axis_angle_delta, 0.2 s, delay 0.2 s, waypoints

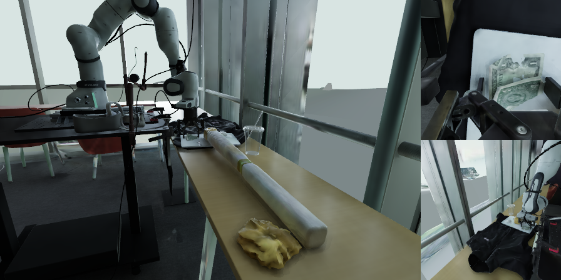R 475 -122 34, 0 0 -100, 100 1 0, 80. Camera 258 -1316 372, 25 93 -28, 96 -26 0

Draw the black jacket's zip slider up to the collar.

position: -0.2 0.1 0.4; rotation: 0.07 -0.79 -0.61 0.6; gripper: 7.9
